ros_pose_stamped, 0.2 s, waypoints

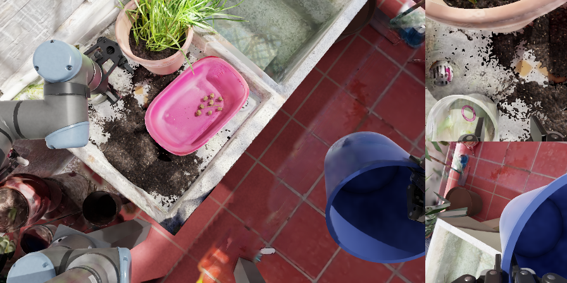R 482 -294 433, 46 0 -89, -89 -1 -46, 12. L 487 372 120, 16 10 -98, -40 -90 -15, 53. Camera 319 1 960, 15 6 -99, 36 -93 0
right_pose: {position: {x: 0.4817, y: -0.2944, z: 0.4328}, orientation: {x: -0.690, y: 0.683, z: -0.170, w: 0.169}}
right_gripper: {position: 0.0115}
left_pose: {position: {x: 0.4868, y: 0.3720, z: 0.1199}, orientation: {x: -0.973, y: 0.212, z: -0.067, w: 0.065}}
left_gripper: {position: 0.0527}

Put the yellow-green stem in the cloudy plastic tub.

right_pose: {position: {x: 0.4821, y: -0.2945, z: 0.4329}, orientation: {x: -0.690, y: 0.683, z: -0.170, w: 0.168}}
right_gripper: {position: 0.0000}
left_pose: {position: {x: 0.5001, y: 0.2469, z: 0.1098}, orientation: {x: -0.941, y: 0.336, z: -0.035, w: 0.028}}
left_gripper: {position: 0.0524}
